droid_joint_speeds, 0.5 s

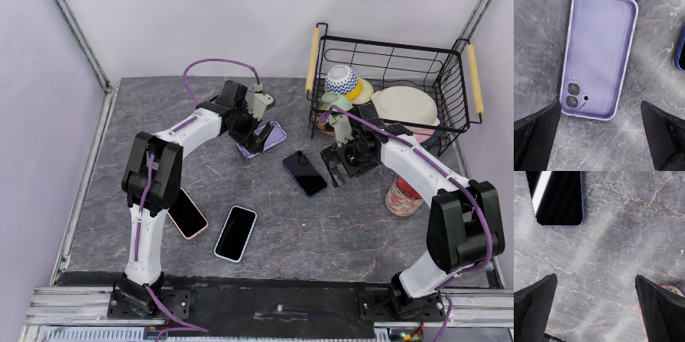R joints 16 92 66 -42 -6 -14, 319 -197 104, 33 21 -92, 53 -85 -1, 84. L joints -24 125 96 -26 14 19, 467 64 59, 39 -45 -80, -74 -68 2, 84. Camera -168 12 973, 50 3 -87, 1 -100 -3

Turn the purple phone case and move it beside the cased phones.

[0.00, 0.00, 0.00, 0.00, 0.00, 0.00, 0.00, 0.01, 0.15, 0.23, -0.10, 0.13, 0.14, 0.00]
